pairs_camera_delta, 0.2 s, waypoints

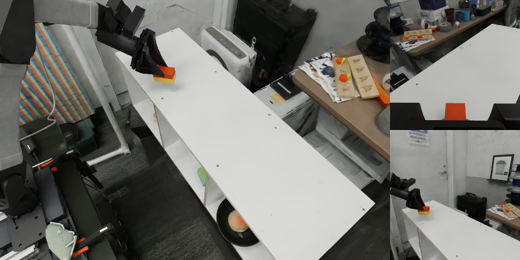R -101 -186 735, 91 37 21, -24 85 -47, 28. Camera 897, 0 -56 -83

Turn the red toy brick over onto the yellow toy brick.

position x=+5 y=+6 z=-8 rotation rx=+1.0 ry=-1.3 rz=+1.4 grip=-28
